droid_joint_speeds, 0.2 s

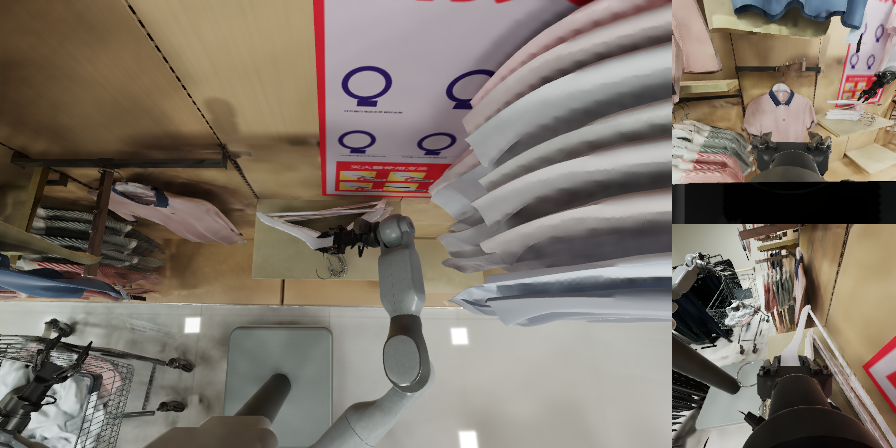R joints 40 45 -102 50 78 6 -79, 594 -231 176, 0 75 -66, 99 -10 -12, 44. L joints 92 -69 -103 -117 -22 31 76, 296 466 248, 90 -33 -28, -35 -94 1, 89. Camera 374 -290 1250, 26 0 -97, 0 -100 0

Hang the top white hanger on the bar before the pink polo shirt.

[0.14, 0.01, 0.01, 0.54, 0.35, -0.82, 0.26, 1.00, 0.00, 0.00, 0.00, 0.00, 0.00, 0.00, 0.00, 0.00]
